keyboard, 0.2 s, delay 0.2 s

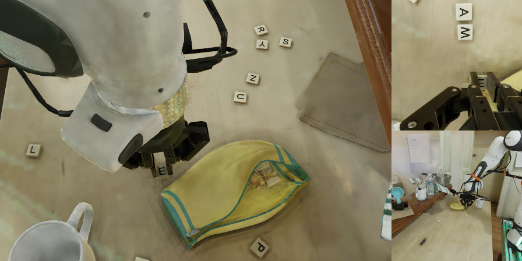R -56 531 227, 1 100 -3, 99 0 16, 17. Camera 564, -1 88 47, 100 2 0

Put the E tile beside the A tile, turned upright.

> a3 r1 w10 e19 x17
